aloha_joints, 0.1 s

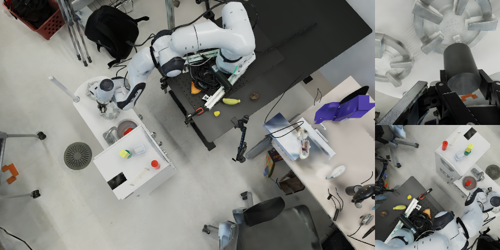R joints -18 90 0 -54 -7 167 12, 753 -242 375, 35 -14 -93, 40 92 2, 44. Camera 535 456 2027, -11 -18 -98, -85 53 -1
[-0.317, 1.566, -0.005, -0.948, -0.116, 2.910, 0.211, 0.50]

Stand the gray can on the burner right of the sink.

[-0.304, 1.613, -0.021, -0.918, -0.117, 2.896, 0.226, 0.05]
